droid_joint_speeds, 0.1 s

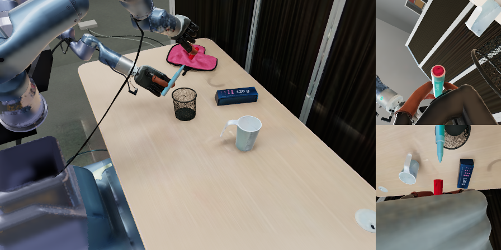R joints 109 -80 -3 -71 -33 16 -65, 518 90 277, 39 -28 -88, 31 94 -16, 15, tips -5 101 109, -18 116 140, -21 86 87, -36 86 75, -51 88 65. L joints -16 -106 -46 -88 19 18 4, 426 103 159, 47 -81 35, 79 20 -58, 15, tips 23 94 110, 45 112 134, 40 78 84, 51 81 67, 66 79 55. Camera 107 -793 812, 30 69 -66, 92 -40 0

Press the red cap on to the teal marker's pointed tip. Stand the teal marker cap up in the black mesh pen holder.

[0.11, -0.08, -0.05, 0.10, 0.01, -0.03, -0.02, 1.00, 0.000, 0.000, 0.000, 0.000, 0.000, 0.000, 0.000, 0.000, 0.000, 0.000, 0.000, 0.000, 0.000, 0.000, 0.000, -0.08, 0.04, -0.04, 0.10, -0.11, -0.18, -0.08, 1.00, 0.000, 0.000, 0.000, 0.000, 0.000, 0.000, 0.000, 0.000, 0.000, 0.000, 0.000, 0.000, 0.000, 0.000, 0.000]
